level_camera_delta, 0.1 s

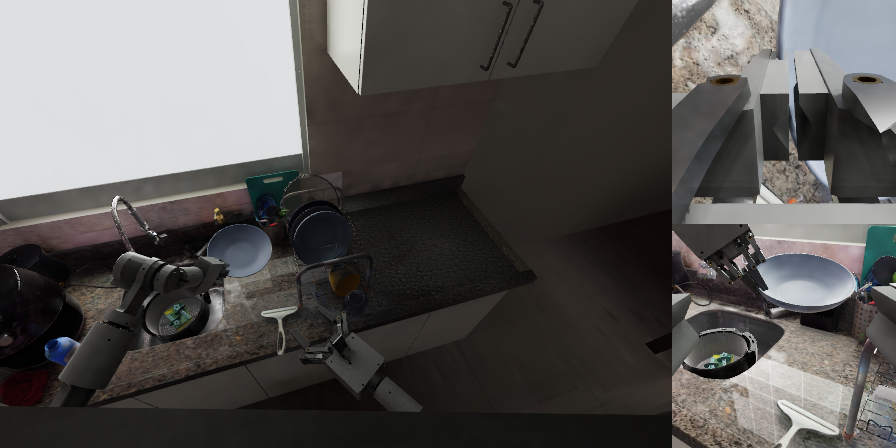R -65 697 295, -72 15 68, 68 0 73, 73. L -353 805 500, -5 83 56, 48 -47 74, 3. Base. Camera 1043, 1 75 66, 100 -1 0

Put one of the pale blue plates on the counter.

R500500500500500500502 L511542501498487489497 B500500500
